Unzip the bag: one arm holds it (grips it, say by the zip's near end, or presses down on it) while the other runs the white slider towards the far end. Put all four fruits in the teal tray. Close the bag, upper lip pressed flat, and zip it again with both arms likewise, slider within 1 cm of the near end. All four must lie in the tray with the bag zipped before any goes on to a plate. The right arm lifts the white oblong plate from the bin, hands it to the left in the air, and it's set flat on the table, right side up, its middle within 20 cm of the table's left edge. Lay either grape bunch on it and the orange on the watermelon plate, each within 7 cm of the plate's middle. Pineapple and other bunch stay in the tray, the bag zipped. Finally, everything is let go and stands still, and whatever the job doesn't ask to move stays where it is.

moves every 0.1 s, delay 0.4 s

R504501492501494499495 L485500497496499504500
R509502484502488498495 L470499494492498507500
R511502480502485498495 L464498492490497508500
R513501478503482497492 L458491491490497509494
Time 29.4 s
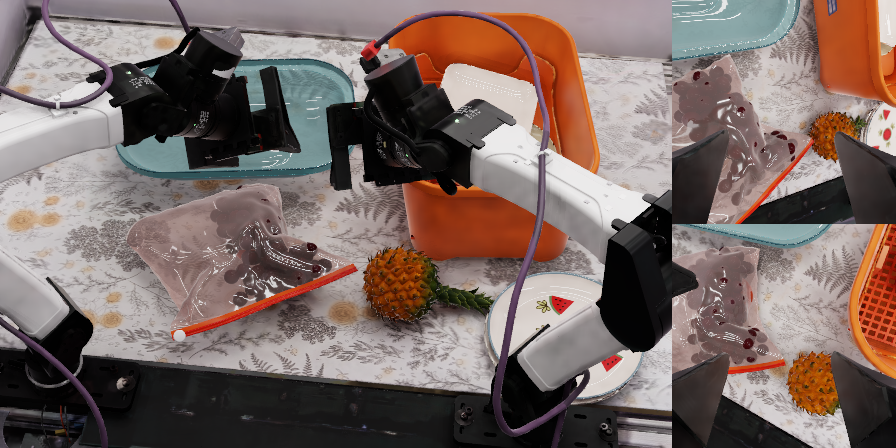C548 R511732486464563568593518533087 L479733497544565562588457483088

R514502479503481497493 L457485488490499509494
R513506480502481496495 L459486488491500508500
R516511480502480496493 L456488486489500510500
R517514481503478496493 L455491484488500511500
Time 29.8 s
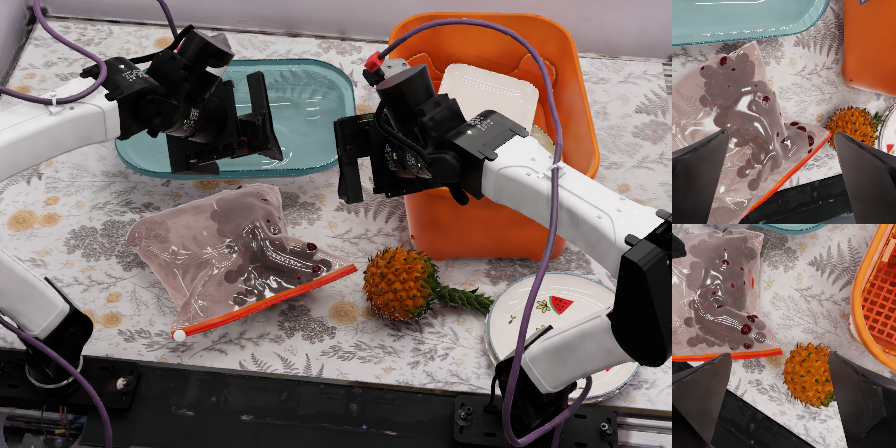C548 R514732481458562566589517542081 L470736497535574557592463492087

R516516483502479496495 L459491485489501510500
R516518485502477496500 L457492485488501510494
R514518487503475497500 L456494483487501511494
R513518489503477497500 L459494485488501510495
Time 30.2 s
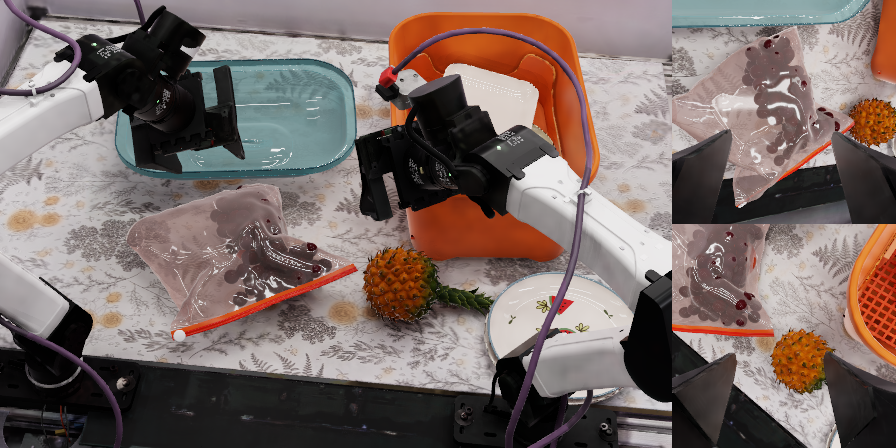C548 R520735475449563559582513556070 L456734495525584549596472500083

R514522488503475497493 L458494484487502511500
R514522488503474498493 L457495484486502511500
R514521490503475499494 L460495485487502510500
R515524489503474499495 L459494484487502511493
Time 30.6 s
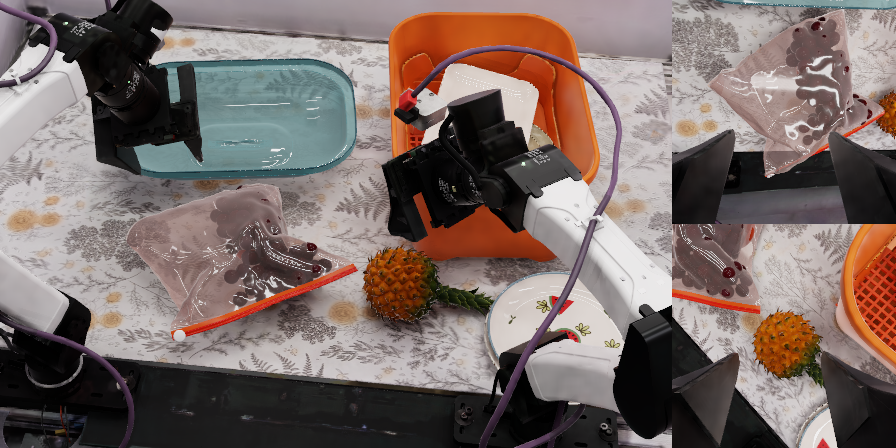C548 R527740473444564553574509567070 L444733492516590541598480506077

R512524489503473499495 L461495484487502510493
R512525489503475500500 L462494485488502510495
R507517490503479501500 L471494488490502508500
R504513490503481502500 L483494490494503505500
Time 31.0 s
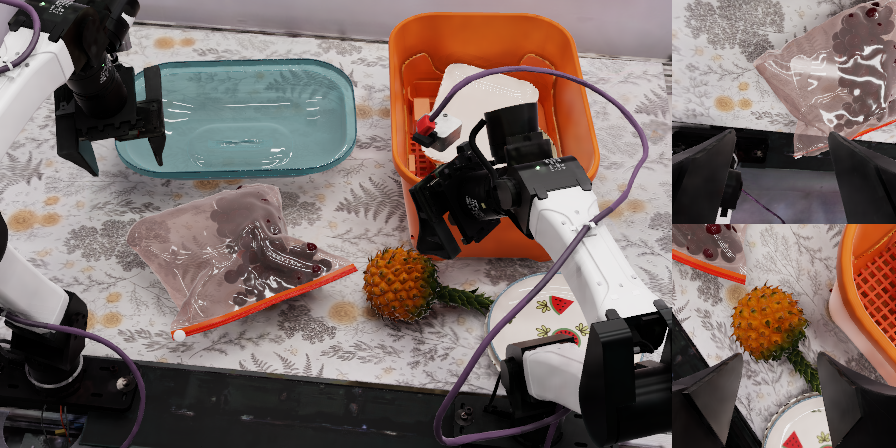C548 R534748472438566543560505580061 L431732489505596528599492511073

R502510491503483503500 L491494493497504503500
R503510491502485503500 L494494496499503502500
R503510491501487503500 L495494498
R501508491501488503500 L496494498
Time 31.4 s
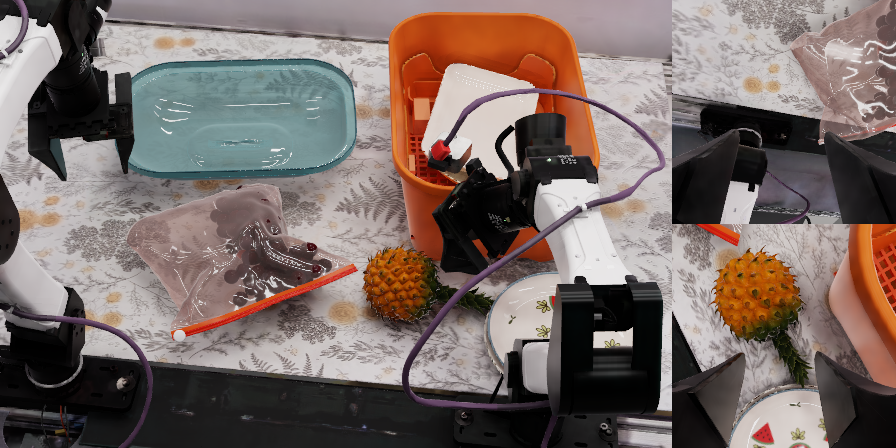C548 R539754472435567535549502587060 L424732487500598519599498513071

R499506491501490504500 L496494498
R499506492500491504500 L497494499
R499506492499492504500 L497496499
R499505492499492505500 L498498500
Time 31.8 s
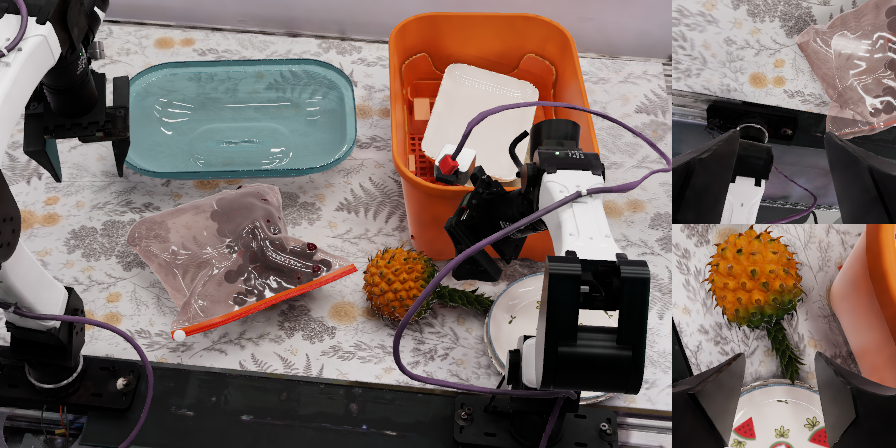C548 R542757471433568530540499592060 L423732486499598518599499511071

R497502493499494505500
R495499493499496505500
R493496494500497505500
R493496494499498506500
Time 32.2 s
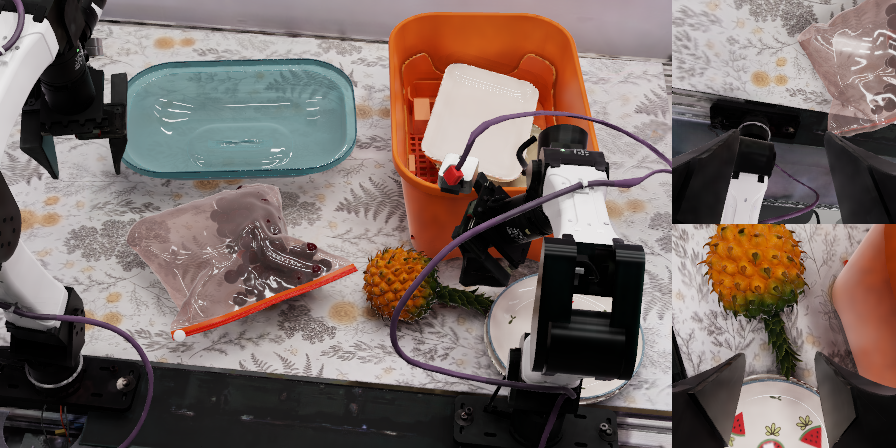C548 R544760471432569526534499594060 L422731486499598519600499510071

R493496494499498506500
R493496494499498506500
R494497494499499505500
R495498496499499504500
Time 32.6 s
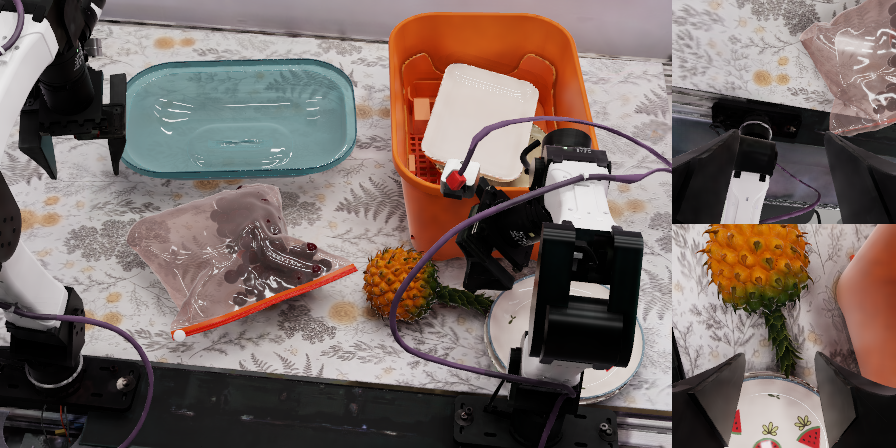C548 R544761470432569524532499595060 L422731486499598518600500510071

R497499497
hold
hold
hold
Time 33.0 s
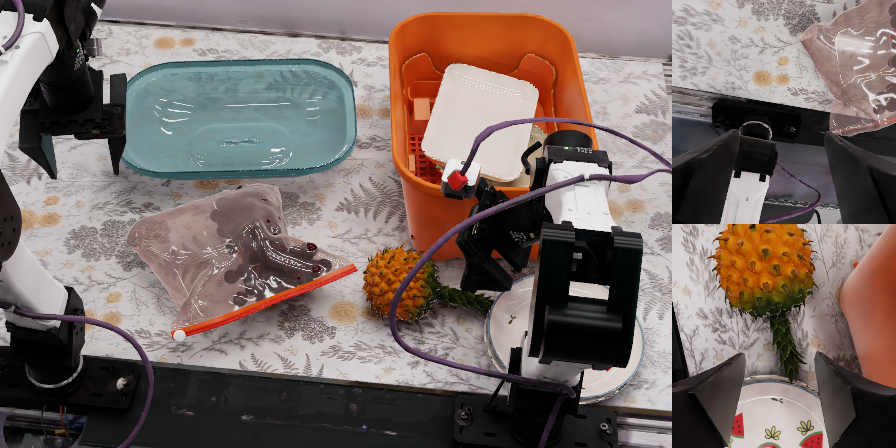C548 R543760469429566523531500595060 L422731486499598518600500510071

hold
R501516503
R501528505500499499500
R501533507
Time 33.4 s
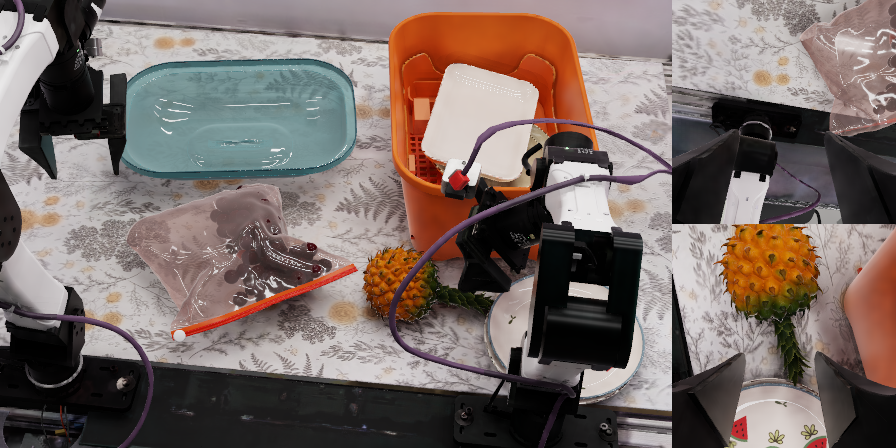C548 R542760469428565522530501595060 L422731486499598518600500510071

R502529512502499499500
R502523515505499498500
R502519514507498498500
R502514513506499498500
R501512511505499498500
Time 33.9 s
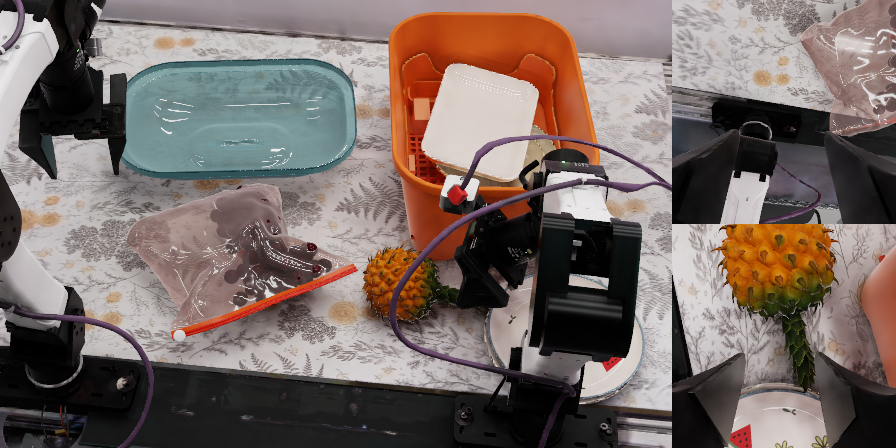C548 R542769467427566518530508595060 L422731486499598518600500510071

R501510509504499498500
R501511507504499498500
R501510507503499498500
R501511507503499498500
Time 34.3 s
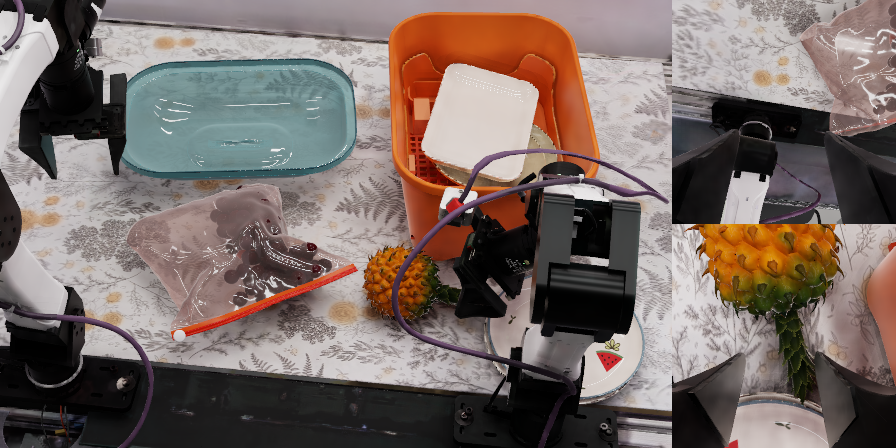C548 R542774469427566519530505595060 L422731486499598518600500510071

R501510507503499498500
R501508506503500498500
R501505506503500498500
R501502507503499498500
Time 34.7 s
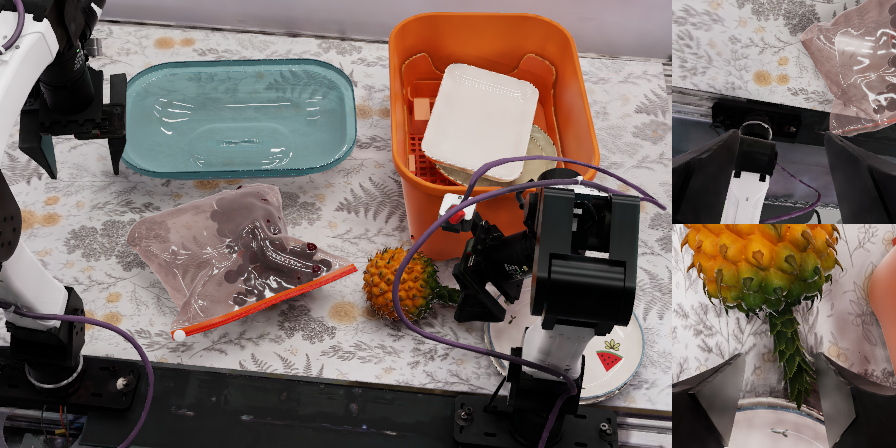C548 R543777469427565520530504595060 L422731486499598518600500510071

R501501506503500498460
R501501506502500499460
R501501505502500499460
R500501503501500499464
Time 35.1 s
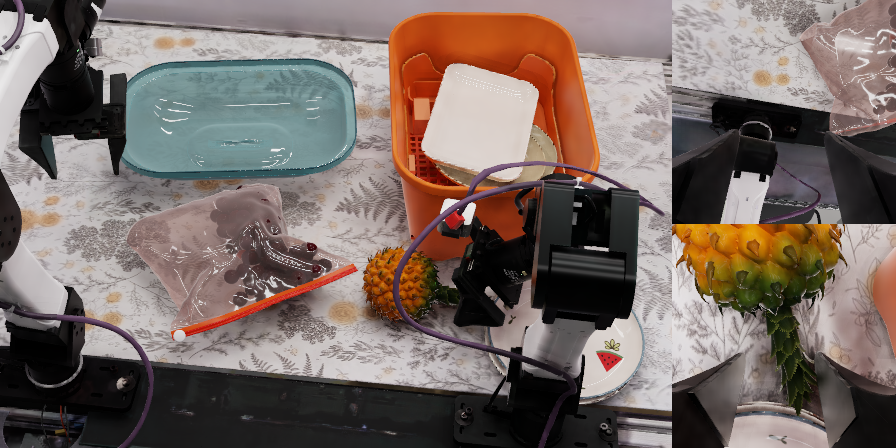C548 R543779469427565520530504595060 L422731486499598518600500510071

R501501503501500499464
R500500503501500499465
R501500503
R501500503
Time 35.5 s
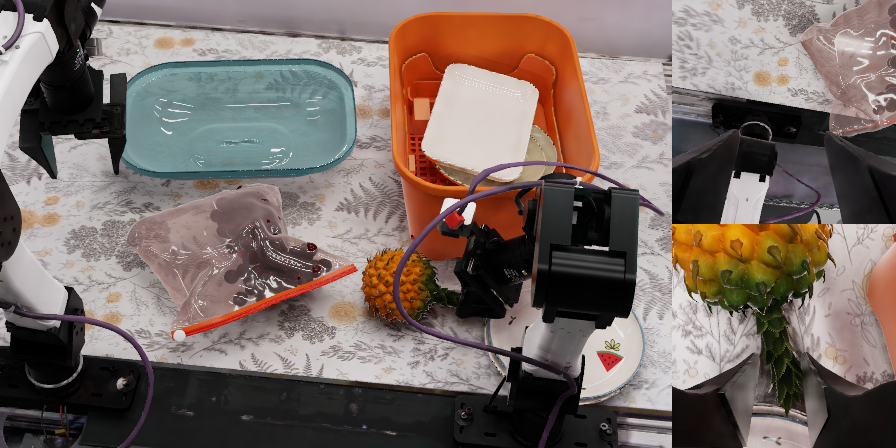C548 R543779470427565521530502595037 L422731486499598519600500510071

R501500503
R501500502
R501500502
R501500502
R501500502
R501500502
hold
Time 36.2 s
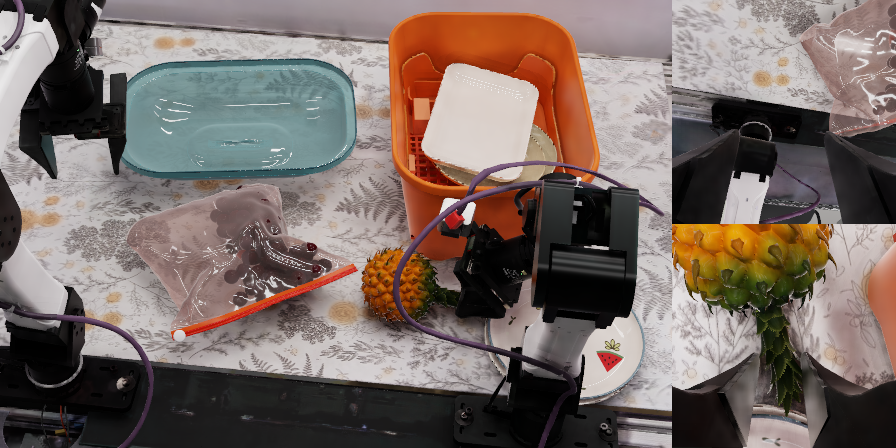C548 R542779470427565521529502596037 L422731486499598519600500510071

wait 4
R500476496
R500453491
R499431486
R497419479
R491424471492500503490
R486433466488499504490
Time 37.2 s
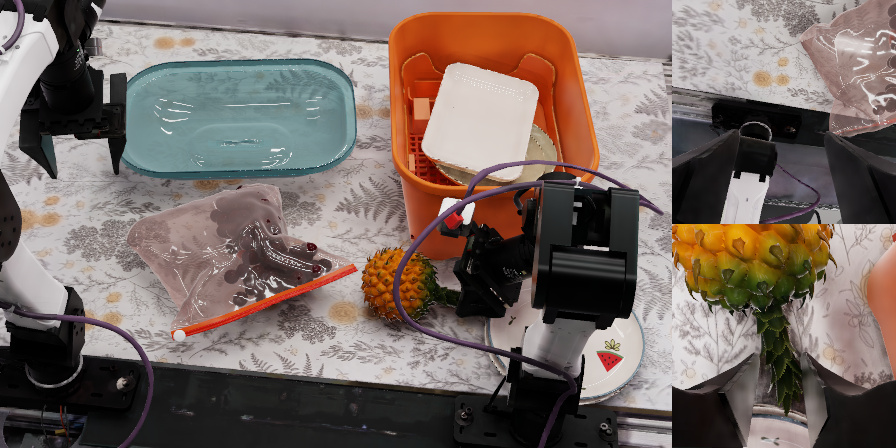C548 R543776471429566523530499596036 L422731486499598519600500510071

R477442474487504504490
R470447483488509505490
R466458494489515505490
R466466506491521505490
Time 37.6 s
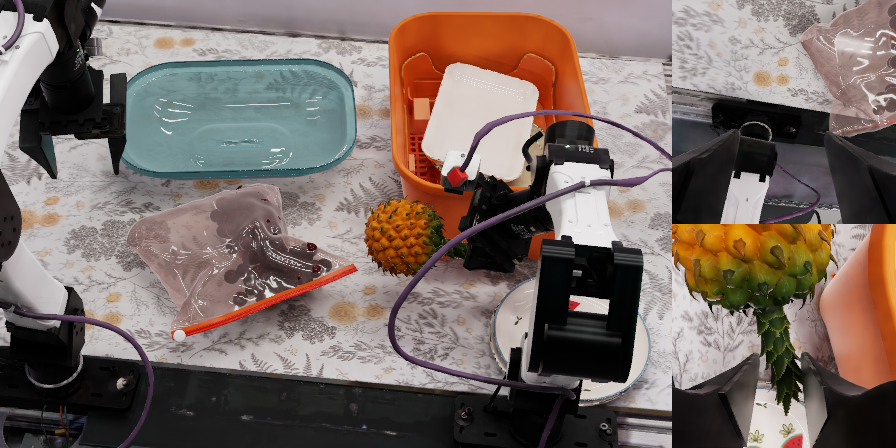C548 R543751472430566528529490595036 L422731486499598519600500510071

R469472518493524504490
R469473527496526503490
R469472534499527503490
R468473538501527503490
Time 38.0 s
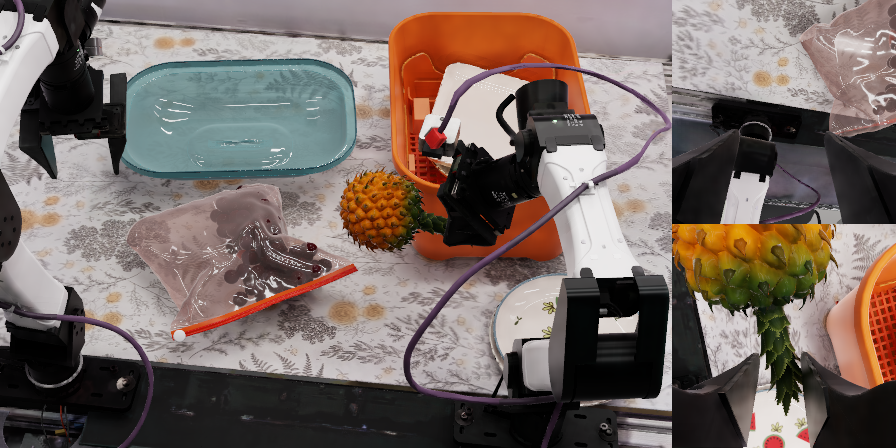C548 R533738469430566527533496594036 L422731486499598519600500510071

R477477533502522504490
R477477535504522504490
R476477536505522504490
R468473538506522504490
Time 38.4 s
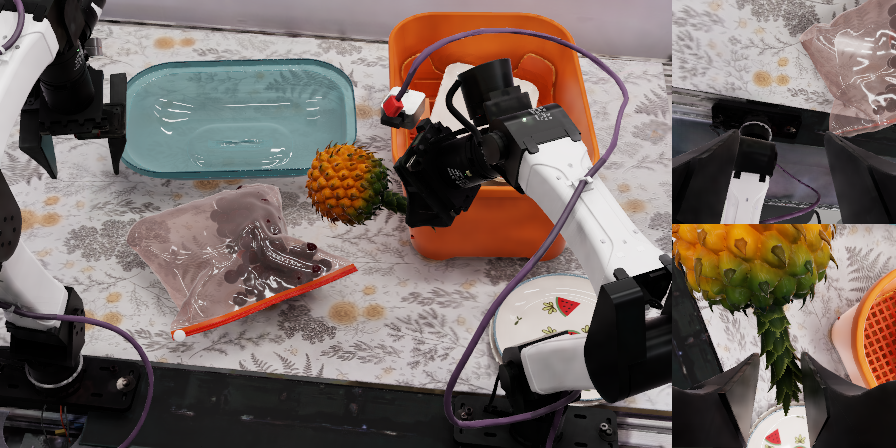C548 R520734475437569536551501586036 L422731486499598519600500510071

R472475533506518504490
R474477535506518504490
R474479536506518504490
R467479539506518504490
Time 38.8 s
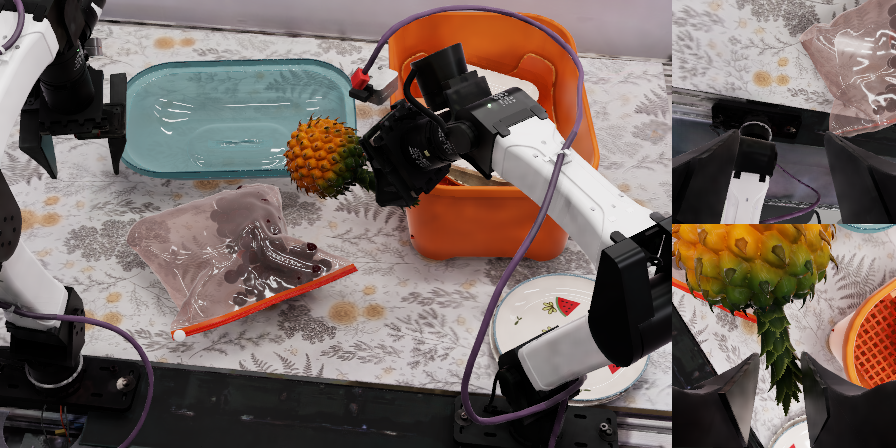C548 R513732481443570544562502578036 L422731486499598519600500510071

R474480532506515504490
R474482533506514504490
R475483534506513504490
R468483537507512505490
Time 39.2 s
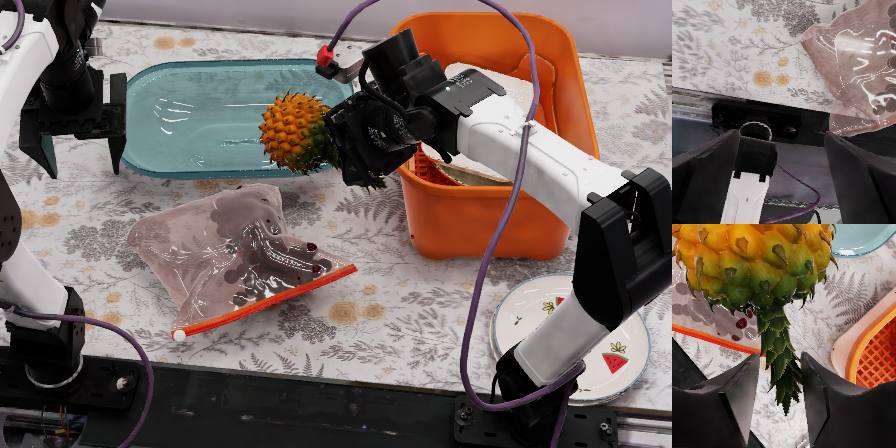C548 R504731489450570551572501569036 L422731486499598519600500510071

R464487539506511504490
R465490538506511504490
R465488539506511504490
R476486530507509504490
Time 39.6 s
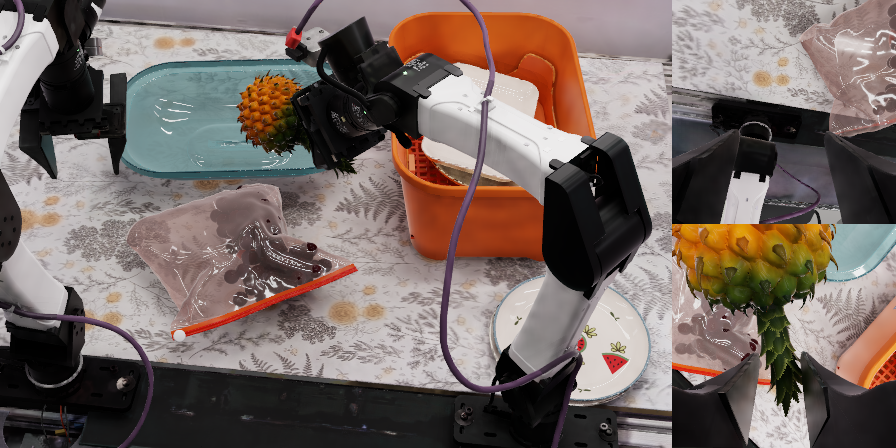C548 R494732498456570556579500561036 L422731486499598519600500510071

R476487530507509504490
R475489531506510504490
R468490537506510504490
R474491531505509504490
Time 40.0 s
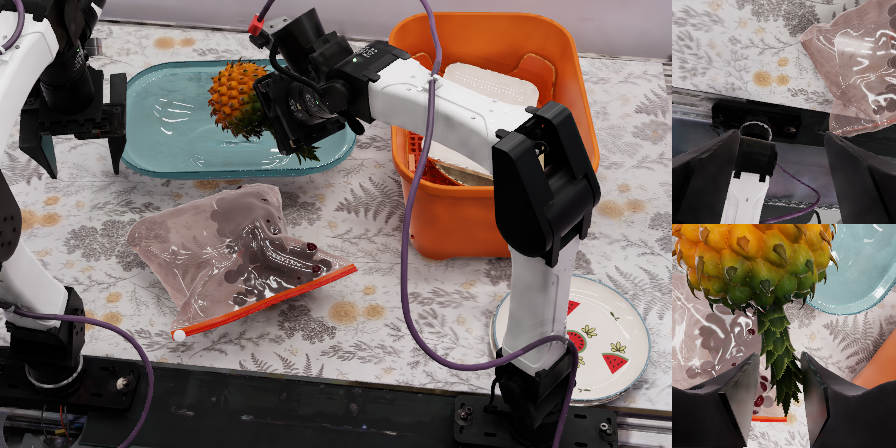C548 R484735505460570559583500556036 L422731486499598519600500510071

R476494529505509503490
R476492530505509503490
R471490534506510503490
R478493528504509502490
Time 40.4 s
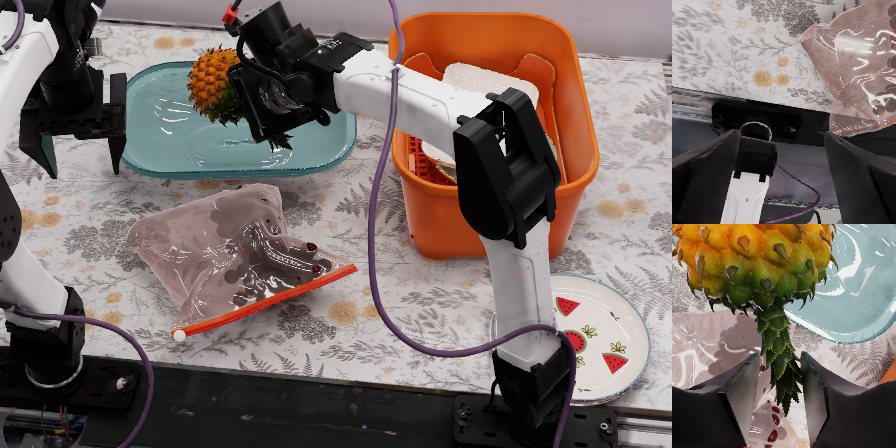C548 R474738514464569562586500550036 L422731486499598519600500510071

R484497522503508500490
R490496518502508499490
R491492518503507500490
R492491516503507500490
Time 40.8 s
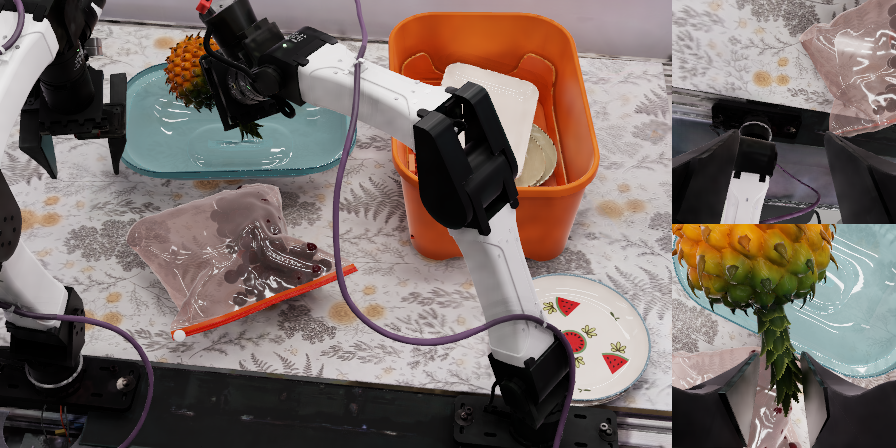C548 R464740522466566566589501545036 L422731486499598519600500510071

R496493512502506499490
R498492511502506499490
R500492509502505499490
R501492508502505499490
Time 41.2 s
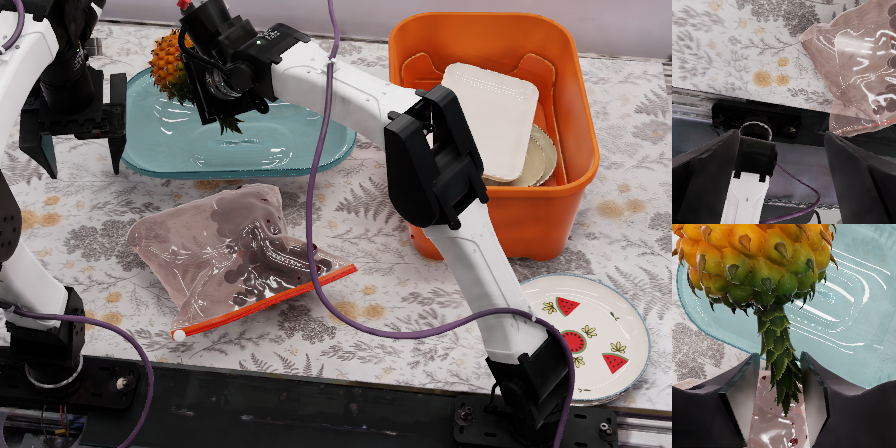C548 R460741526468566568591501542036 L422731486499598519600500510071

R500492508502505499490
R499491509502505500490
R501491507502504499490
R505491505502504499490
